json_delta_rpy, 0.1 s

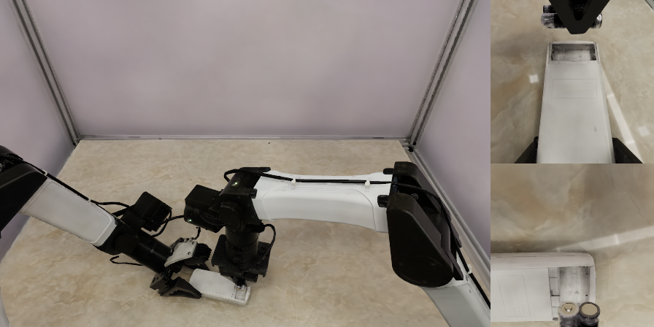R 181 4 64, 0 0 -100, -22 -98 0, 19. L 206 97 13, -17 -77 -61, -98 21 1, 54. Camera -174 -3 670, 76 0 -65, 0 -100 0

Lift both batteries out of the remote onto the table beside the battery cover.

{"right": {"position": {"x": 9.6, "y": -4.2, "z": -0.5}, "grip": 0.16}, "left": {"grip": 0.15}}
